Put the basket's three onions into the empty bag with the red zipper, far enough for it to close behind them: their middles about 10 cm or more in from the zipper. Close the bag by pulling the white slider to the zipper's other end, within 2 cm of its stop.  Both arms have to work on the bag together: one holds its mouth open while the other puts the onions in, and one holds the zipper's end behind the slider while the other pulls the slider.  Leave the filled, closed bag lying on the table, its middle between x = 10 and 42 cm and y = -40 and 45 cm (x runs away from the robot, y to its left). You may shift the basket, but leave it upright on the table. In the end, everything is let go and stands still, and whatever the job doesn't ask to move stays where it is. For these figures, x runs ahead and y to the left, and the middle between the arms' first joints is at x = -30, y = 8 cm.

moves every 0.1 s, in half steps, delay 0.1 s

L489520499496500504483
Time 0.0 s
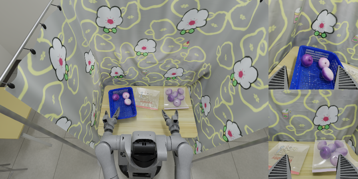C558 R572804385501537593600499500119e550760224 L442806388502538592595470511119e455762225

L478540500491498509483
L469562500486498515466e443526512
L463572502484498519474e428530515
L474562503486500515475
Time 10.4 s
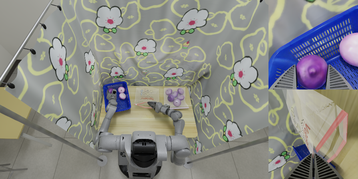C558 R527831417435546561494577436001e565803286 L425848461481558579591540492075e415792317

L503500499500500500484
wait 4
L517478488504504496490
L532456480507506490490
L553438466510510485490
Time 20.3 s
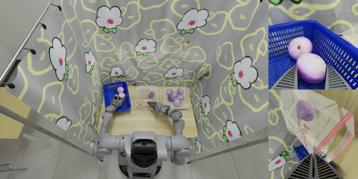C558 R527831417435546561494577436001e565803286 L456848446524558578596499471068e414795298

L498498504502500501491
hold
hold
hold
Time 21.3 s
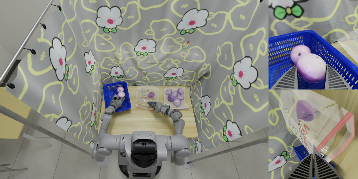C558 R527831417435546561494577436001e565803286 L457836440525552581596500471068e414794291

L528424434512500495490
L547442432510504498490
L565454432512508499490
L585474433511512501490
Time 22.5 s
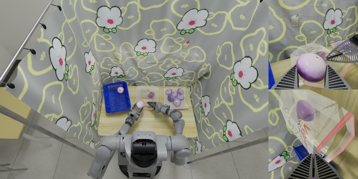C558 R527831417435546561494577436001e565803286 L507826404543529586589506454068e418789265

L566584506515496487490
L552570530512492490490e567544545
L542548550511490492490
L531522569509488491490
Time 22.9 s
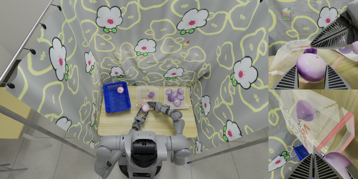C558 R527831417435546561494577436001e565803286 L521842405542519589590503457067e429796272

L523510580508488493490
L515502588507484495490
L510502588505482498490
L502500586505478498490
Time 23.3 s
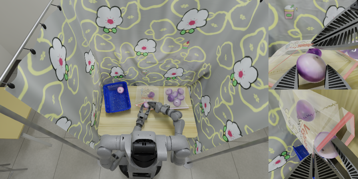C558 R527831417435546561494577436001e565803286 L525846420534513593594502465067e441802284

L496500585504476500490
L495498578505476503490
L492494574505476503490
L491496567504476500490
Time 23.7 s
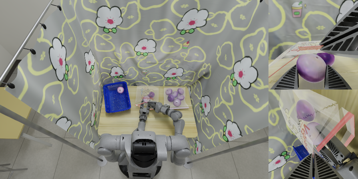C558 R527831417435546561494577436001e565803286 L524848435519511598598504481067e453803298

L490494564504478500490
L496492540502488501526
L500490518502496501526
L496498504500498500517
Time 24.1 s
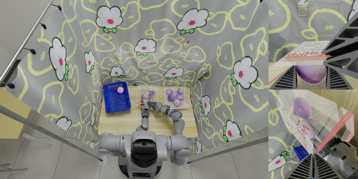C558 R527831417435546561494577436001e565803286 L523848444508509599600505492083e461802309

L495500502
L495498502
L495498502
L497502501
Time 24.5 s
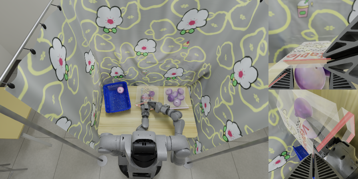C558 R527831417435546561494577436001e565803286 L523847445508509599600505492091e461802309

hold
L497502501
L497502501
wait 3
L505498471498510499500
L513494442497522496500
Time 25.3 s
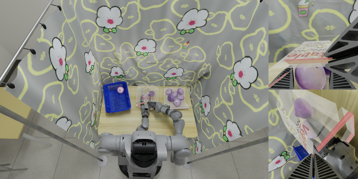C558 R527831417435546561494577436001e565803286 L523847444508509599599505491091e459802307

L515498402496532496489
L512498381495538497489
L501500376493534501481
L490500381494528504487
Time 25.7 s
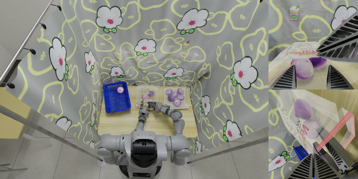C558 R527831417435546561494577436001e565803286 L526844426530511595595501470076e446803289

L481498390493520505483
L476500399492516507489
L460474429488510510493
L443450458485506513500
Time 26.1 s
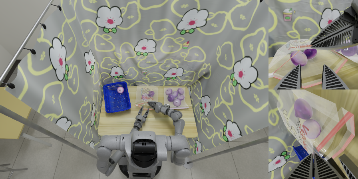C558 R527831417435546561494577436001e565803286 L519841406541518589590504458053e429796272

L427428490482504513500
L416422512480502517500
L416436534484496510513
L419458547487492503513
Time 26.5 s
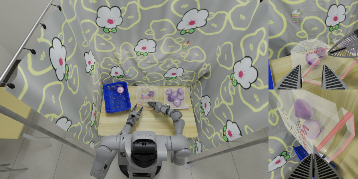C558 R527831417435546561494577436001e565803286 L503829408538532587590507457055e420791266

L413476564489490499518
L408480577492488498512e514522538
L408486582492488498517e518526549
L413488582490488497512
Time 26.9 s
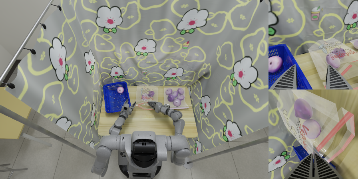C558 R527831417435546561494577436001e565803286 L483824421531539587593505465077e420793271

L407500583490488497509
L402506590492488498500
L402518590492488498500
L403522588492488498500
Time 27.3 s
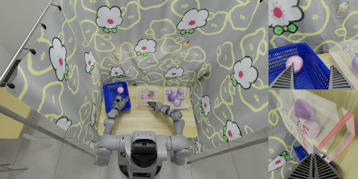C558 R527831417435546561494577436001e565803286 L462826438523545586596501474088e420796284

L427520566492490498500
L452512548496494500500
L481504524
L496500509
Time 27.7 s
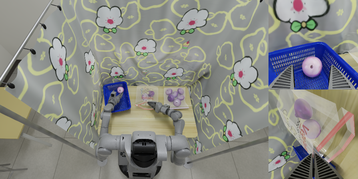C558 R527831417435546561494577436001e565803286 L448829450518549586598500480088e419797295

hold
hold
hold
hold
hold
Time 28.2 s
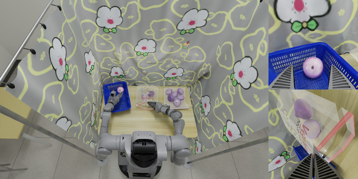C558 R527831417435546561494577436001e565803286 L448829450518549586598500480088e418797297

L500520518491506500509
L501538534483514503509
L500548545485512504508
L499548551491508504505
L505546549
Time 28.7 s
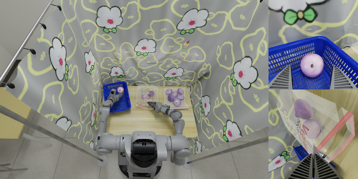C558 R527831417435546561494577436001e565803286 L450840457524557578596498472099e415794308

L504540547
L506534537
L506528532
L502512519502500501460
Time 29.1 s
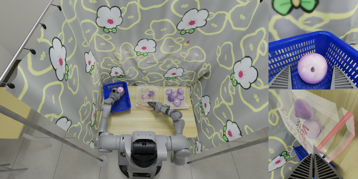C558 R527831417435546561494577436001e565803286 L451847464524558578596499471099e416793315

L498502508500500500460
L499498502500500500478
L497500501500500500488
L498502499499500502488
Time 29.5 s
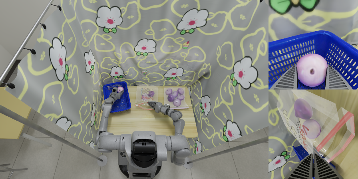C558 R527831417435546561494577436001e565803286 L451847466525557578596499471071e416793317

L498502499499498502488
hold
hold
hold
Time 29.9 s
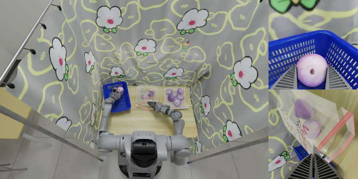C558 R527831417435546561494577436001e565803286 L451848466524558578596499472071e417793316

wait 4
L503474486505502498490
L506448470508502497490
L513426451509502496490
L517412439511502496490
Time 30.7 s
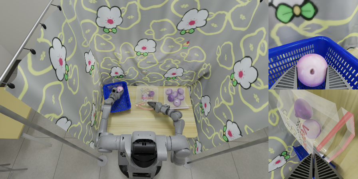C558 R527831417435546561494577436001e565803286 L451840463524554580596500471071e416794311

L522414433513502495490
L531424428512502495490
L551448420509504496490
L567464415510508498490
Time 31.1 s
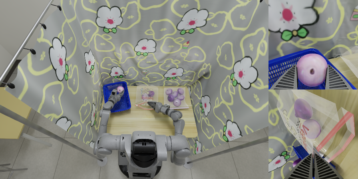C558 R527831417435546561494577436001e565803286 L456822450526546585595500470071e416795297

L584484408509510500490
L591496407508510502490
L596504405508510502490
L595504404509510500490
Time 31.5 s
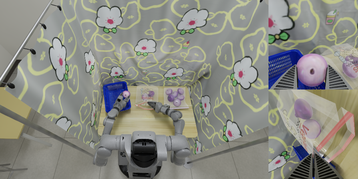C558 R527831417435546561494577436001e565803286 L474818432532540586593503464071e418795281

L595504404509510500490
L594506406508510502490
L590516417508512502490
L587528427509512500490
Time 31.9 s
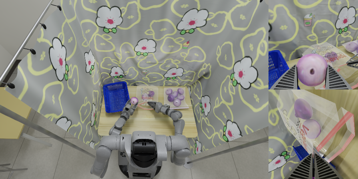C558 R527831417435546561494577436001e565803286 L494819414538535586590506457071e419791267

L587554447510508494490
L588572461512504488490
L582586483513502487490
L577588502513502487490
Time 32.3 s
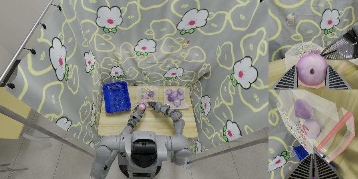C558 R527831417435546561494577436001e565803286 L513830403544526586588505453070e422791265

L561568530512500488490
L551548550511496492490
L540524569510494494490
L532510580508492493490
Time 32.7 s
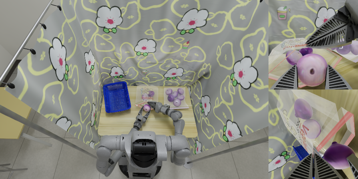C558 R527831417435546561494577436001e565803286 L525844409545517588589503454070e432798275

L525502584504490491490e561524566
L527502585502490487490
L525500584502488487490
L522500582500488487490
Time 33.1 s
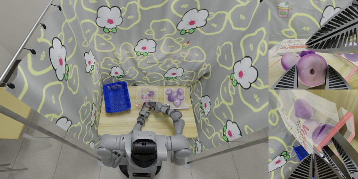C558 R527831417435546561494577436001e565803286 L531846424540512591592498460070e443803289

L520498577501490489490
L516498575502490492490
L513498569500490491490
L513498564500492491490
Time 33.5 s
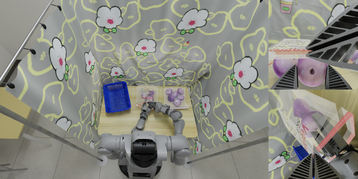C558 R527831417435546561494577436001e565803286 L535848438534510593594492467070e453803302

L507496539500494496523
L501494516501498498523
L498498504501500498516
hold
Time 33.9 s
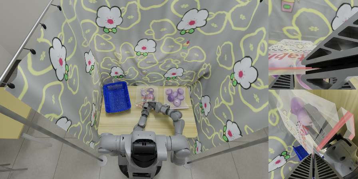C558 R527831417435546561494577436001e565803286 L536847445531509594595490469091e457802309

hold
hold
hold
hold
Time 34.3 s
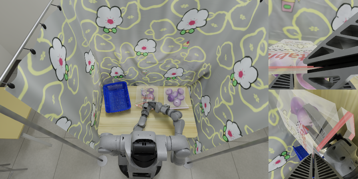C558 R527831417435546561494577436001e565803286 L536847445532509594595489469091e457802309

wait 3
L493498474501504503500
L488496447501506507500
L483500413499512511493
L477500393498514513493
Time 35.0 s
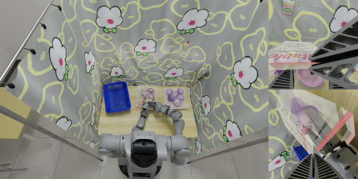C558 R527831417435546561494577436001e565803286 L534845439534509594594492466089e452803302

L470500385499516515483
L470500385500516518487
L468502397497512514484
L470502407494510508490
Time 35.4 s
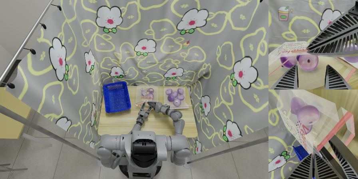C558 R527831417435546561494577436001e565803286 L528843418542512590590501457066e439802283

L468500421490506502486
L463502430487504498491
L460502455478494471492
L457502479469484445500
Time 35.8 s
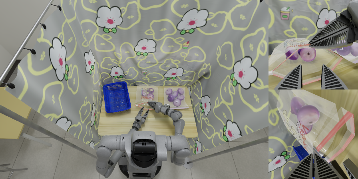C558 R527831417435546561494577436001e565803286 L521843405545517587589495455048e430797270

L455494496467480437494
L453492501467478437500
L454494502467480437494e530486453
L457496501465480436500e531484455
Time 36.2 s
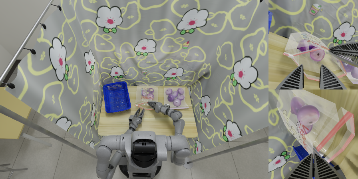C558 R527831417435546561494577436001e565803286 L510842405541519590581447474040e433794262

L461496503468476435500
L464496505474474436500
L463496506474470436500
L461496507474470436500
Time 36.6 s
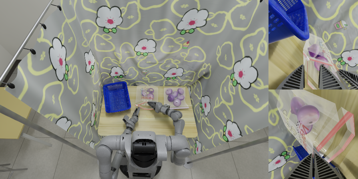C558 R527831417435546561494577436001e565803286 L500842406533520592548412502037e440791255

L461496507474470436494
L462498508474470436494
L482498505485482463500
L498498499496496491500
